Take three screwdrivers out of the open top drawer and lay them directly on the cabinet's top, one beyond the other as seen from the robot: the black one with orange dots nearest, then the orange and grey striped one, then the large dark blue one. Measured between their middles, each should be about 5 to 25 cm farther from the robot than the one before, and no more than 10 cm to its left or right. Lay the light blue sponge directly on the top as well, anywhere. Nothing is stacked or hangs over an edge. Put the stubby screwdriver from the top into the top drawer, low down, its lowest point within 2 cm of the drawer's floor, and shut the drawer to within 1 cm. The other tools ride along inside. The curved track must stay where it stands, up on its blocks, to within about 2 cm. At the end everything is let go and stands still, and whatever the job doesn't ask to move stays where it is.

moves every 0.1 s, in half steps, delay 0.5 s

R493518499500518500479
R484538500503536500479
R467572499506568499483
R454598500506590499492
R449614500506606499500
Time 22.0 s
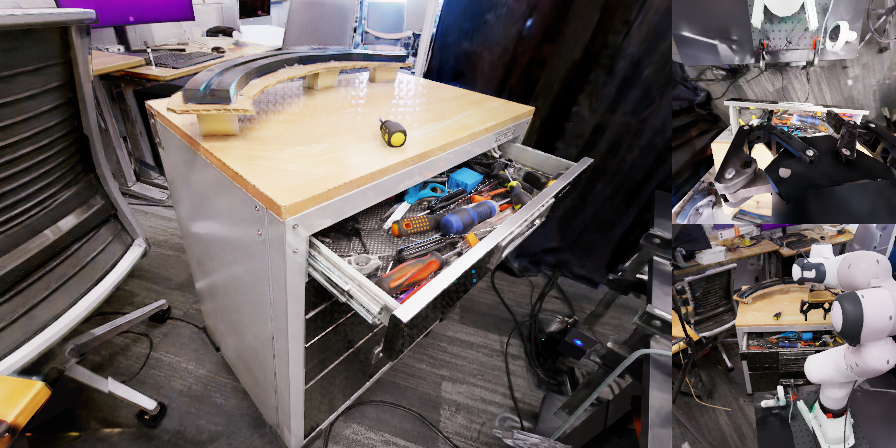C537 R602509353506599492431499428083e684416279

R449622503506612499500
R448622505506614499500
R448622505506616499500
R448622505506616499500
R448622505506616499500
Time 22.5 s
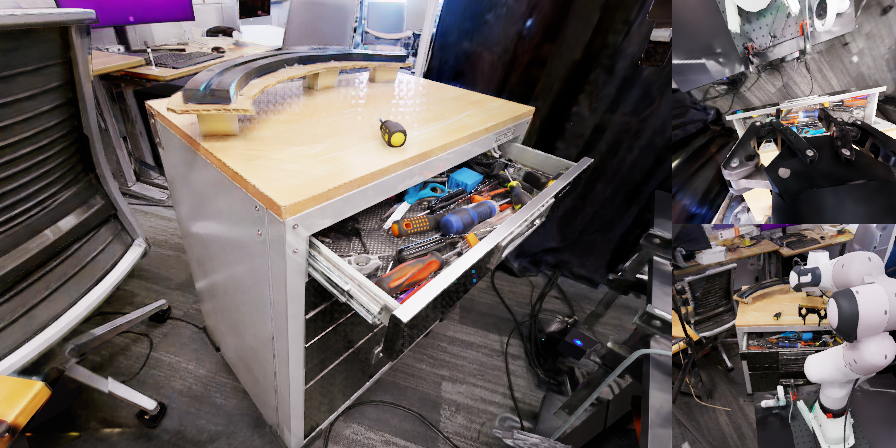C537 R597520352504600493408501461062e678414281

R448626505506614499500
R449632503504616501500
R461628504503584500500
R473624504500552500500
R483604505499526502500
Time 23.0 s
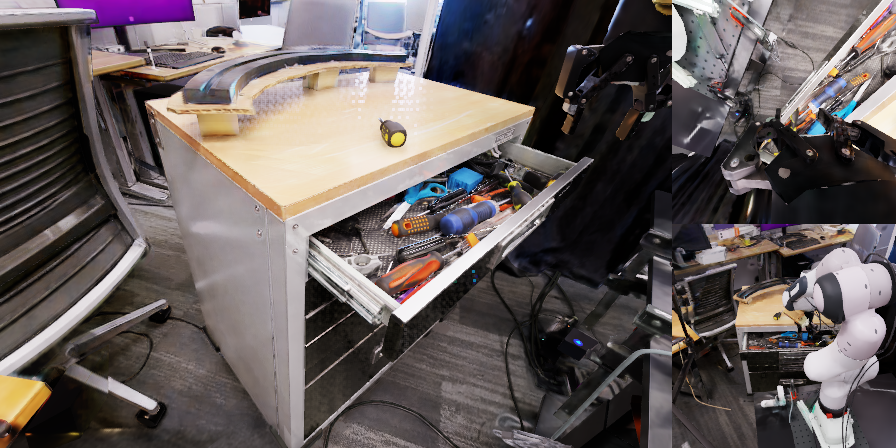C537 R588543352501600498406502533062e663412290

R487586507499514502500
R494556501499506502500
R501532496
R507512491
R514502486
